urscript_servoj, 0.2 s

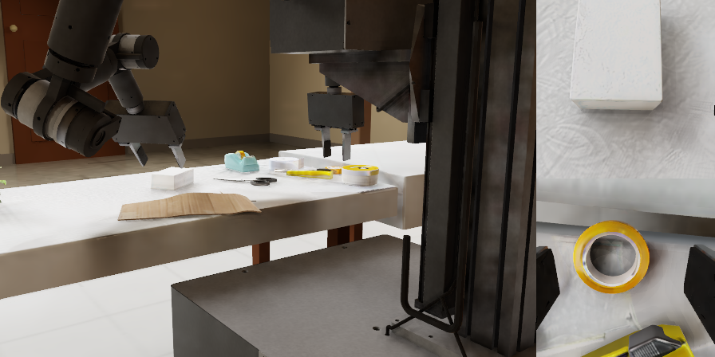R joints 143 -93 54 66 24 -114 -61, 446 -317 53, 2 -9 -100, -99 -11 -1, 60. L joints -114 -77 141 -101 -26 65 -2, 503 152 72, 40 -50 -77, -78 -62 0, 86. Camera -644 644 265, 81 -55 -19, -56 -83 0
servoj([2.5007, -1.6268, 0.9431, 1.1544, 0.4105, -1.9892, -1.0607]) # right
rq_move(76) # right
servoj([-1.9899, -1.3353, 2.4542, -1.7620, -0.4542, 1.1423, -0.0416]) # left
rq_move(0) # left

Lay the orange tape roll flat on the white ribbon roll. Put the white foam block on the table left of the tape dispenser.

servoj([2.4986, -1.6095, 0.9229, 1.1613, 0.4334, -1.9812, -1.0494]) # right
rq_move(80) # right
servoj([-1.9916, -1.3359, 2.4539, -1.7595, -0.4565, 1.1399, -0.0388]) # left
